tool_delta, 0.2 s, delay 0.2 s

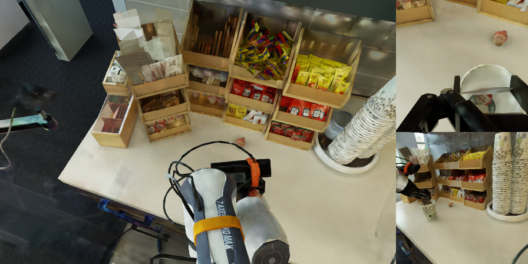R 91 699 277, -7 71 70, 100 1 9, 64. Camera 841, -1 86 52, 100 1 0

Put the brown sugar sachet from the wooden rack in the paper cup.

R497506512499500499480
